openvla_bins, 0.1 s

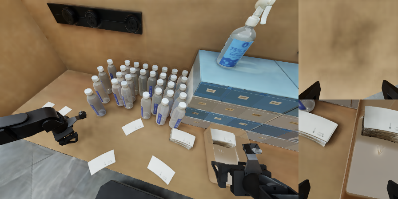R 275 230 369, -1 6 100, 100 3 1, 94. L -380 175 518, -3 63 77, 68 58 -45, 75. Base. Camera 571, 3 -62 -78

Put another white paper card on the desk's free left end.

128 128 128 128 128 128 241 137 131 124 129 130 130 195 128 128 128
